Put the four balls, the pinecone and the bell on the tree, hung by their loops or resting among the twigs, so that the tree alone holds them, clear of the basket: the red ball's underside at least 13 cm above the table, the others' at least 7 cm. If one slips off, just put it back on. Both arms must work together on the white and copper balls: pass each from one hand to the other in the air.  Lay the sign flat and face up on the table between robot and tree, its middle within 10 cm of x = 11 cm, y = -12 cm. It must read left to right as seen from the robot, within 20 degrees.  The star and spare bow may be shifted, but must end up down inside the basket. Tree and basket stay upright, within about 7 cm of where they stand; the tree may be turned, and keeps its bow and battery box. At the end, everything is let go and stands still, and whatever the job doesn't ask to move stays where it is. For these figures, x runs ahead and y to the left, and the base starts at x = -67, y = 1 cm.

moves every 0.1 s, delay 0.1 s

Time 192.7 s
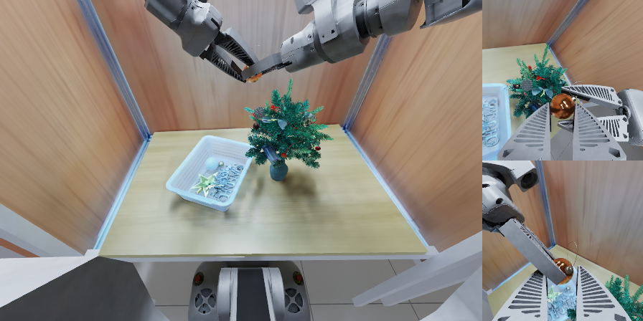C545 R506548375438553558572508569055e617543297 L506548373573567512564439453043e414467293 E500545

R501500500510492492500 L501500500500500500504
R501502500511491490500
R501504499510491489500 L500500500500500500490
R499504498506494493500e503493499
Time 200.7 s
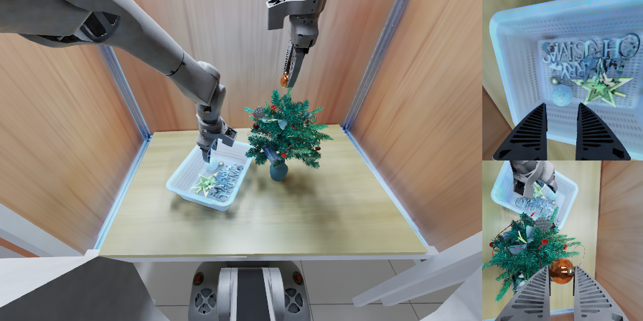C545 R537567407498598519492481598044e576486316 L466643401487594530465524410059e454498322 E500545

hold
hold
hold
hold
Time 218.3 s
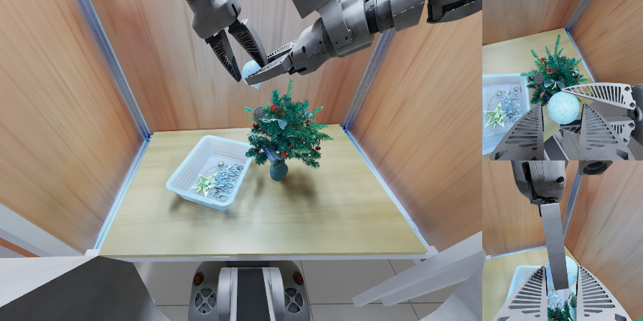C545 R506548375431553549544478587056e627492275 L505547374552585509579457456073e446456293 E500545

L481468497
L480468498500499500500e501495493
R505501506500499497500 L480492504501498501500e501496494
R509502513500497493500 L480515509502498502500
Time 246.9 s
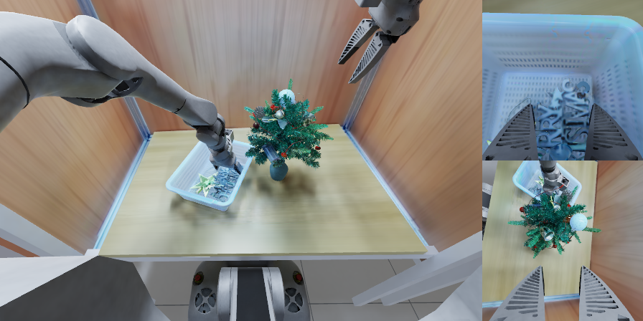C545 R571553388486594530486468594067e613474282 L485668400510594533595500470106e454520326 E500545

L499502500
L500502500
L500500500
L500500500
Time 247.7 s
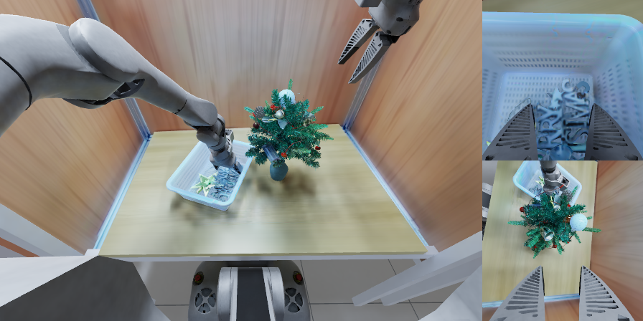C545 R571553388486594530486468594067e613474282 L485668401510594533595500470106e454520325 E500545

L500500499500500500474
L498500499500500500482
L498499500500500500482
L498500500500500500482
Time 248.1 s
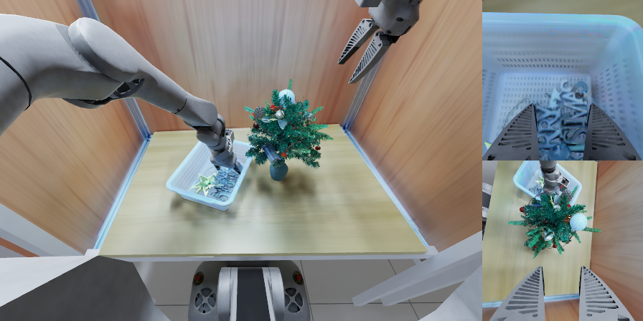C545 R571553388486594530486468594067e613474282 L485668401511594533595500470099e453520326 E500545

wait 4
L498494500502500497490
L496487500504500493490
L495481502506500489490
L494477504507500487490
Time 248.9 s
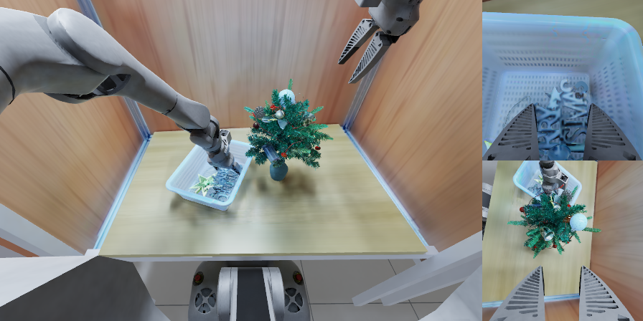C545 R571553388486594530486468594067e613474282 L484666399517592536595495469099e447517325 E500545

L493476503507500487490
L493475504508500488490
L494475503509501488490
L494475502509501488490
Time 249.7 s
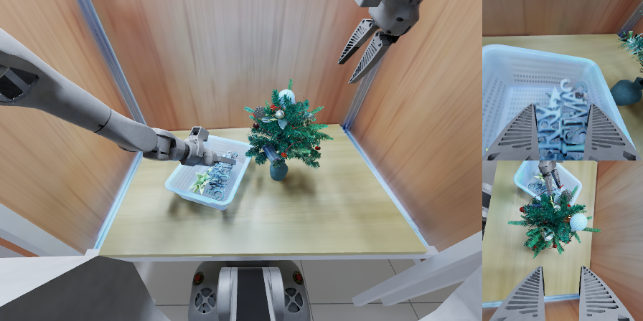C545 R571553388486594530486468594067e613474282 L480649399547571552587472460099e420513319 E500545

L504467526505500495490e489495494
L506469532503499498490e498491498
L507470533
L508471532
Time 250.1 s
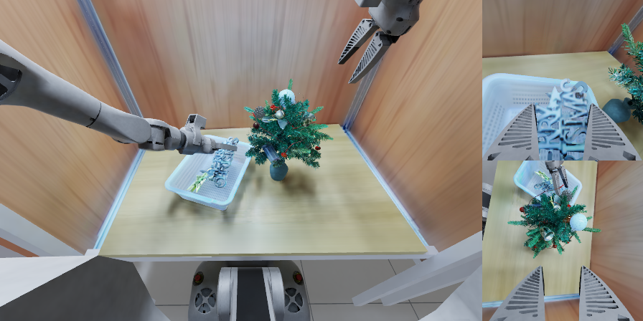C545 R571553388486594530486468594067e613474282 L482637408551565556585469458099e416511317 E500545

L511468533
L510469532499501501490
L509469529496501502490
L509468527494500502490
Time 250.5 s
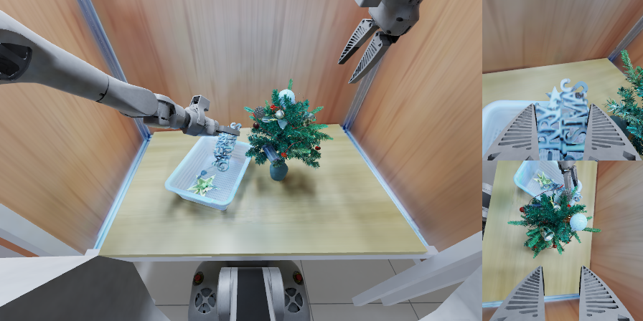C545 R571553388486594530486468594067e613474282 L485627420551567554586469459098e422506319 E500545

L507479517496500501490
L504490507
L502497501
L501497502
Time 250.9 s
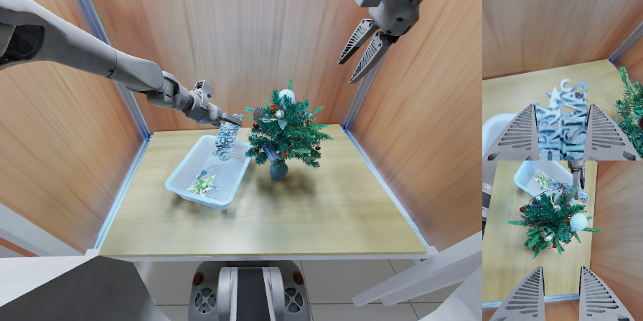C545 R571553388486594530486468594067e613474282 L487621425550570551586468460098e427502320 E500545

L501497502
L502497502
L501498501
L501498501
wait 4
L496499486501504502490
L492499471501509504490
L491498472501508504490
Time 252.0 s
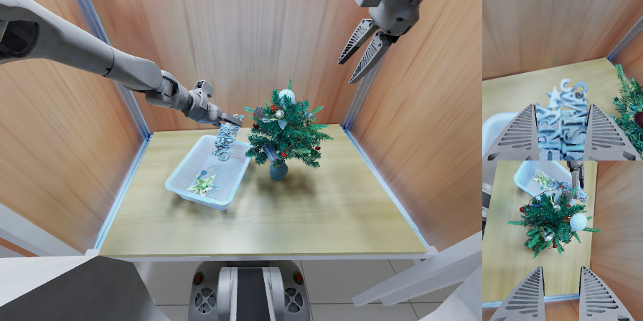C545 R571553388486594530486468594067e613474282 L487620421551571549585470456098e426500319 E500545

L491496474501508504490
L490497469501510504490
L490497467501510504490
L490496467501510504490
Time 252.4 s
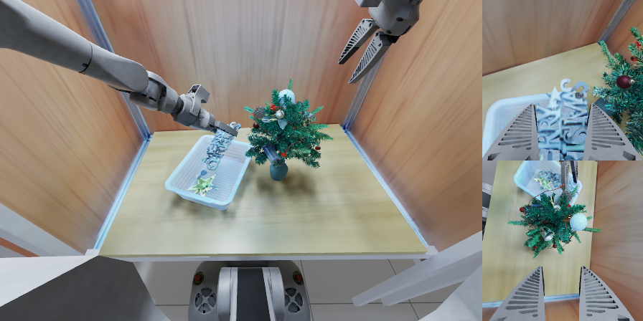C545 R571553388486594530486468594067e613474282 L483620408552574543580475445098e421494315 E500545

L490496467501510504490
L491496468501510504490
L491495467501510504490e478491483
L491496467501510504490e475493481
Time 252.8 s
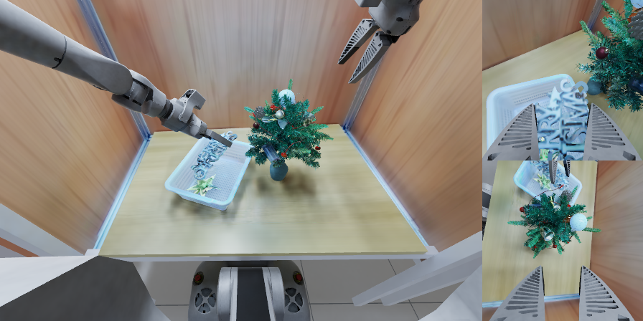C545 R571553388486594530486468594067e613474282 L479620394553577535572481433098e415489310 E500545

L489498466501509504490
L489498465501509504490
L491497465501510504490
L492496467501510504490e479497480
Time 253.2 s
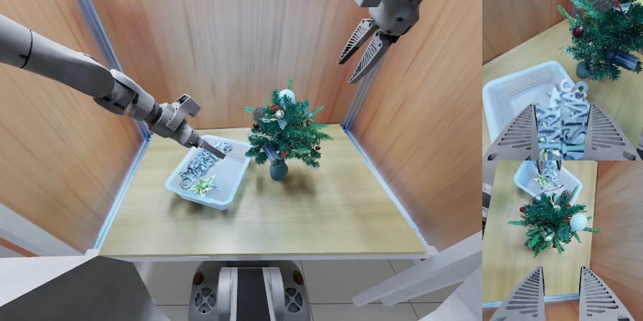C545 R571553388486594530486468594067e613474282 L474619380552580529563486424098e407486303 E500545

L491497467500510504490e475501478
L490498465500510504490
L490498465500510504490
L491497466501510504490e479502476
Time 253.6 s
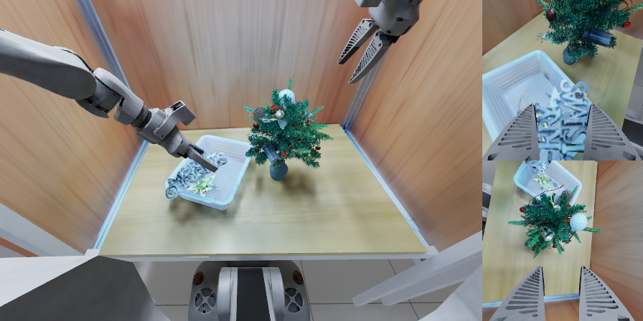C545 R571553388486594530486468594067e613474282 L470619366551583521552491415098e400485295 E500545

L491496467501510504490e476506473
L492497466500509503490
L492498466501509504490
L492497466502510504490e481506473
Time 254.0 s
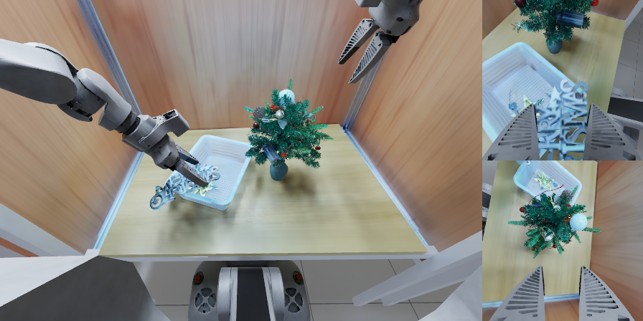C545 R571553388486594530486468594067e613474282 L466619352548587515539494408098e393485286 E500545

L493495468501511504490e479511470
L495497467501510503490
L495500465501510504490
L498496468502510504490
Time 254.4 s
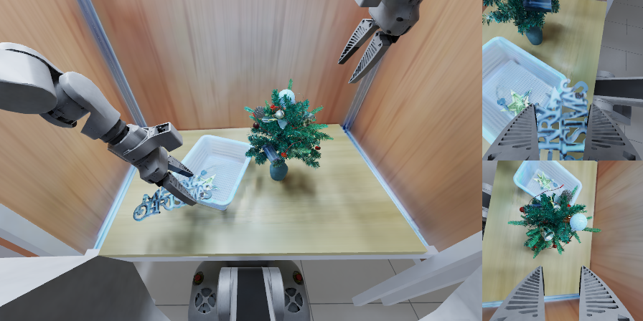C545 R571553388486594530486468594067e613474282 L462619337543590508525497403098e386489275 E500545

L505500469501510503490
L517504467500509501490e490531486
L514508467501510503490
L521512473500508503490
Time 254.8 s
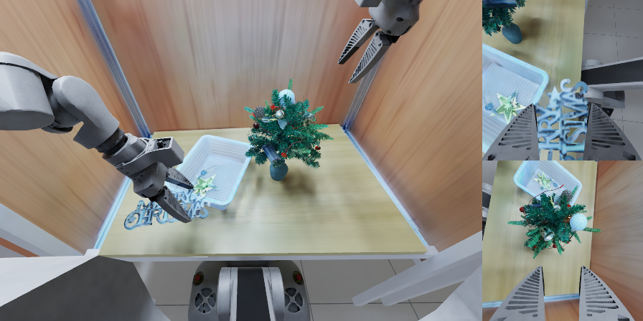C545 R571553388486594530486468594067e613474282 L463620325538592504510500401098e380501267 E500545

L528516478500506502490
L528528469496506503490
L528528475496505503490e527479555
L530526486497504502490
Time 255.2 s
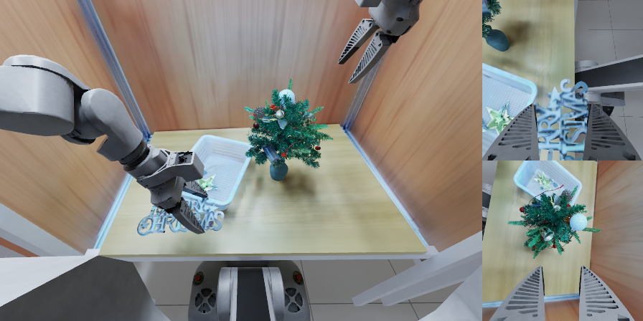C545 R571553388486594530486468594067e613474282 L474624320536593503504502400098e385497278 E500545

L530523491498503501490
L530523493
L531522495
L531521496
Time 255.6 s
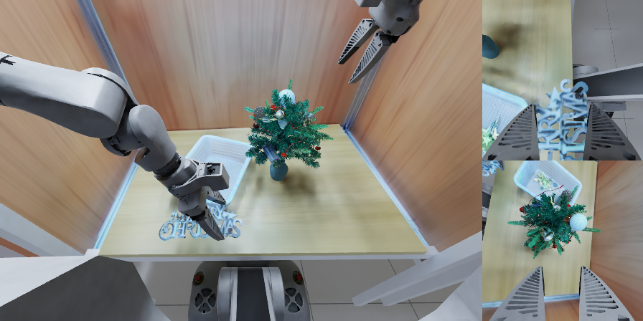C545 R571553388486594530486468594067e613474282 L487631319535594502501501400098e397495297 E500545

L531521497
L532521498
L532520498
L533519498
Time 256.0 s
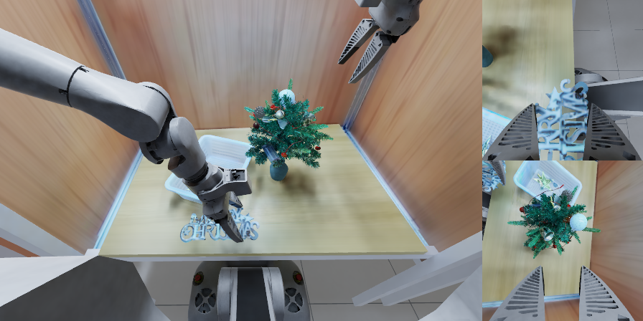C545 R571553388486594530486468594067e613474282 L499638320535594501501501400098e409499310 E500545

L533519499
L532519499
L533519499
L534519499
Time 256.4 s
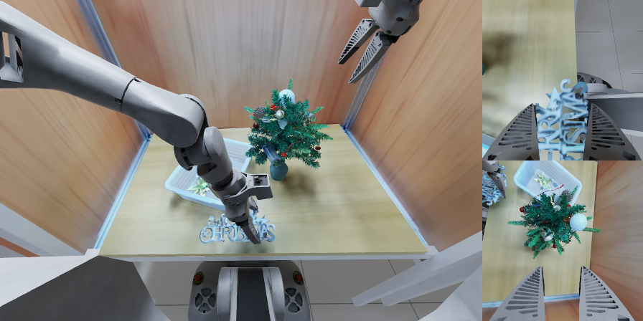C545 R571553388486594530486468594067e613474282 L512644322535594501501501400098e422505319 E500545

L533519499
L533519500
L534519501
L533518500
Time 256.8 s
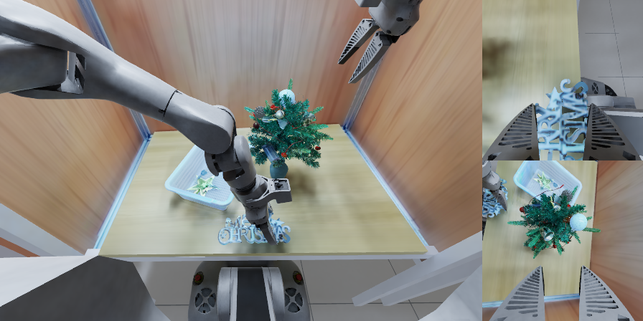C545 R571553388486594530486468594067e613474282 L525651324535594501501500400098e435511324 E500545

L526520508
L519523517
L516522519
L509520517
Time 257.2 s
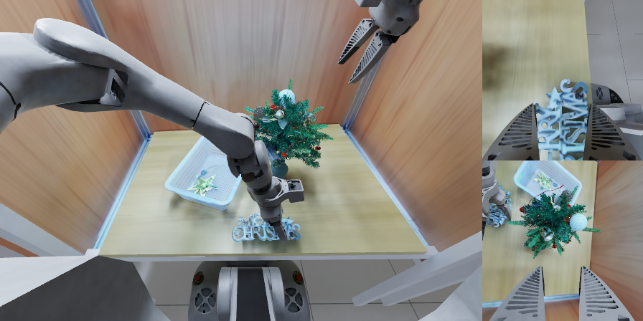C545 R571553388486594530486468594067e613474282 L535658329535594501501500400098e445518326 E500545

L503517515
L500514514
L501511511
L500508507
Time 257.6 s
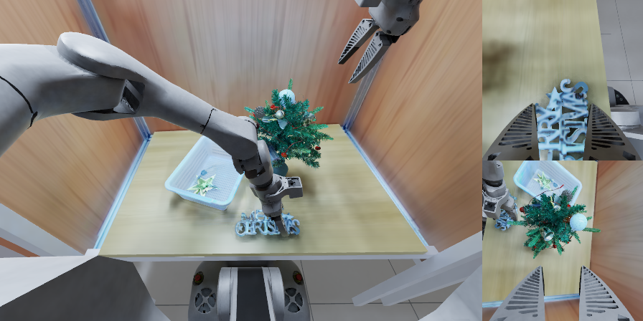C545 R571553388486594530486468594067e613474282 L536664336535594500501500400098e449521326 E500545

L500507505
L500507504
L500507503
L500506503
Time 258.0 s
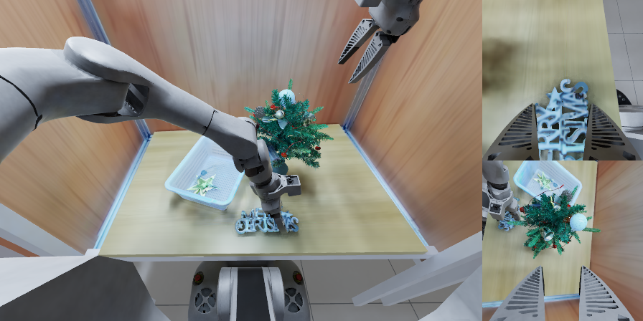C545 R571553388486594530486468594067e613474282 L536666339535594501501500400098e450523326 E500545

L500505503e506501500
L500505502
L501503504
L501503503
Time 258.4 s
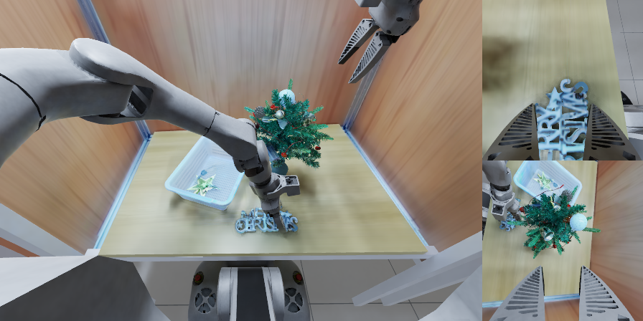C545 R571553388486594530486468594067e613474282 L536667341535594500501500400098e452523326 E500545

L500503501
L500502499
L500502498
L500502498
L500502499
hold
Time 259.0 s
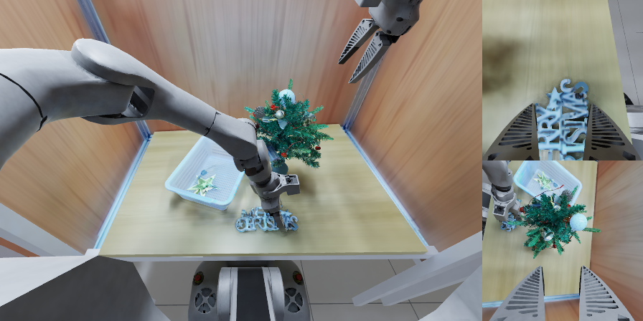C545 R571553388486594530486468594067e613474282 L536668341535594500501500400098e452523326 E500545

hold
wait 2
L500500500500500500518
L500500500500500500518
L500500500500500500514
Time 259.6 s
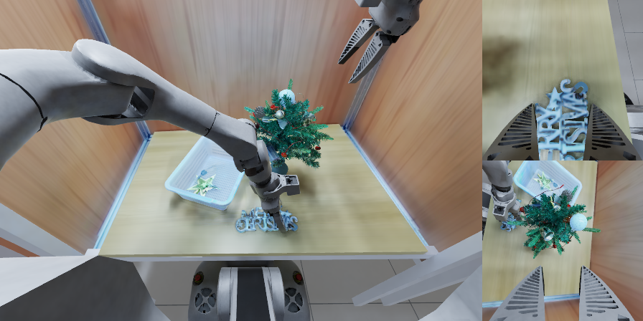C545 R571553388486594530486468594067e613474282 L536668341535594500501500400106e452524326 E500545

hold
hold
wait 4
L499488500
L499475500
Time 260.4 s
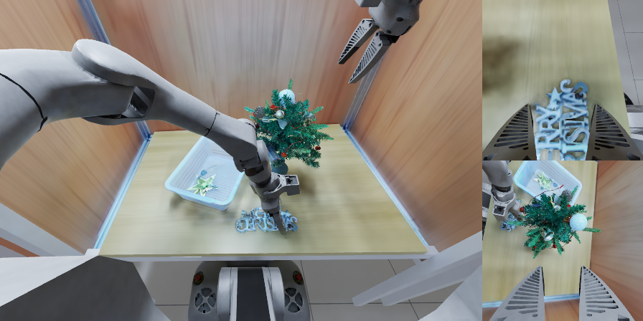C545 R571553388486594530486468594067e613474282 L536668341535594500500500400113e452522326 E500545

L491460499
L483453498
L477453498
L475454498
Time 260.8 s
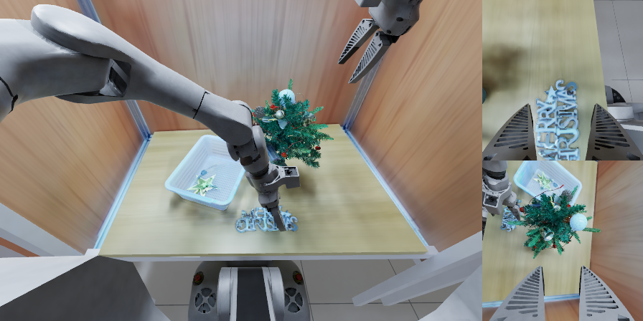C545 R571553388486594530486468594067e613474282 L532653338535594499500499400113e445512325 E500545

L478460498
L481465499
L489479501
L496491503
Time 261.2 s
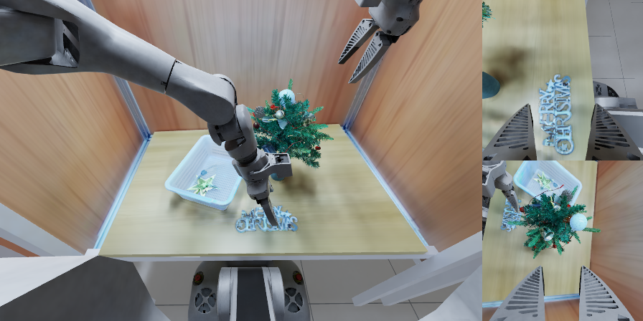C545 R571553388486594530486468594067e613474282 L524640336535594500500500400113e435502322 E500545

L500497501
L500498500
hold
hold
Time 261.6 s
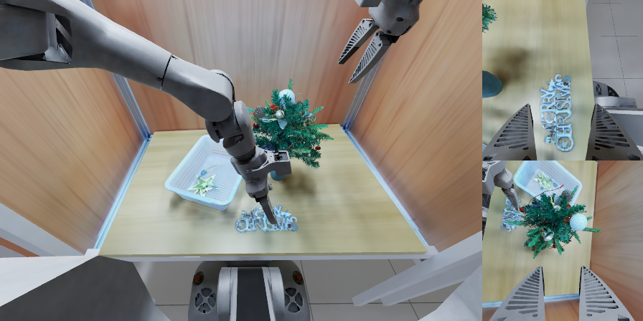C545 R571553388486594530486468594067e613474282 L524639336535594500500500400113e434500322 E500545

hold
hold
hold
hold
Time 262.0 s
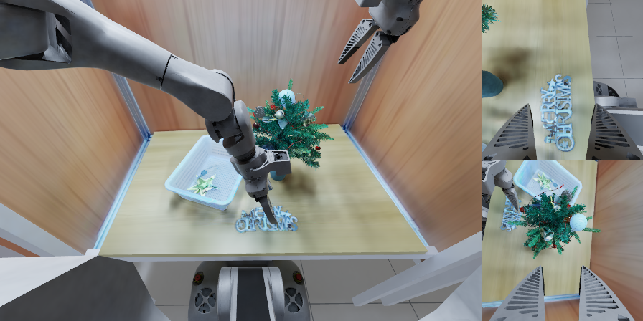C545 R571553388486594530486468594067e613474282 L524638336535594500500500400113e434500322 E500545

hold
hold
hold
hold
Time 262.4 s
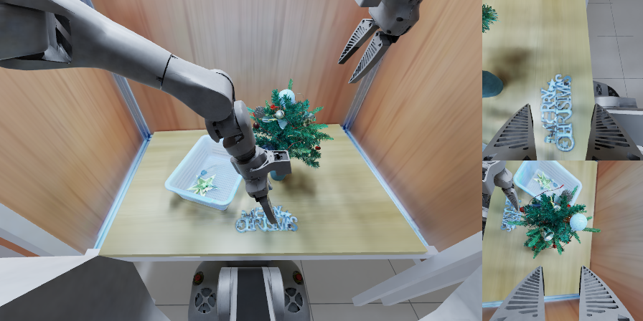C545 R571553388486594530486468594067e613474282 L524638336535594500500500400113e434500322 E500545

hold
hold
hold
hold
